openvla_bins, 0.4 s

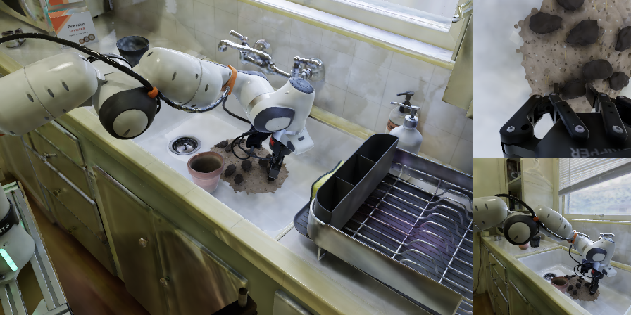R 111 46 1356, -16 68 71, 20 -69 70, 43. Camera 918, 0 -78 -63

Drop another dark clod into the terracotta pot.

128 128 128 128 129 128 1
